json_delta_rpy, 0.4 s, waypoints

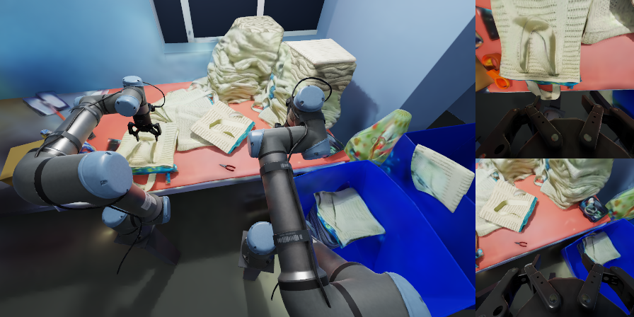R 373 -369 410, 45 -1 -90, 1 -100 2, 87. L 374 332 263, -17 8 -98, 25 -96 -12, 87. Camera -233 -245 980, 62 10 -78, 16 -99 0

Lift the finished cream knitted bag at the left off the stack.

{"left": {"position": {"x": -1.9, "y": -34.2, "z": -78.5}, "rotation": {"roll": 23.6, "pitch": 14.1, "yaw": 3.2}}}
